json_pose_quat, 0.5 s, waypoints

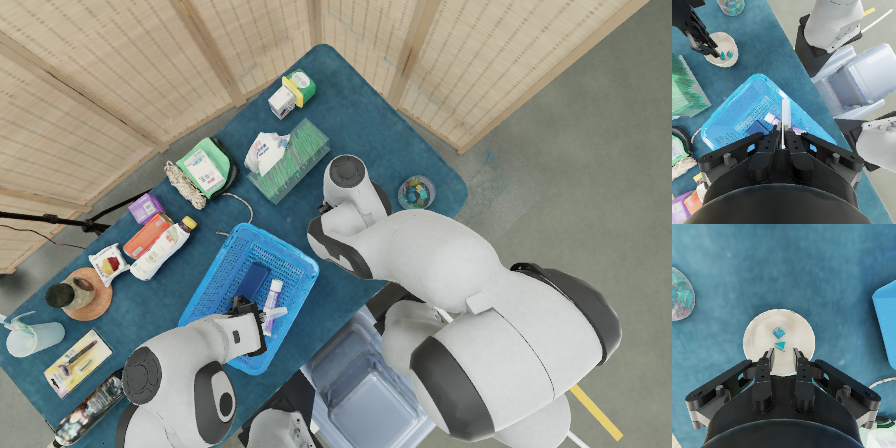R 405 -304 73, 1 5 -100, 7 100 5, 30. L 289 21 240, -11 -24 -96, -91 40 0, 3. Camera 288 -201 1016, 8 -6 -99, -62 -79 0
{"right": {"position": [0.405, -0.304, 0.073], "rotation": [0.002, 0.037, 0.999, 0.024], "gripper": 0.030}, "left": {"position": [0.289, 0.021, 0.240], "rotation": [0.113, 0.540, -0.830, 0.074], "gripper": 0.003}}

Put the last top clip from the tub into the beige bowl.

{"right": {"position": [0.397, -0.361, 0.131], "rotation": [0.106, 0.062, 0.990, 0.074], "gripper": 0.036}, "left": {"gripper": 0.000}}
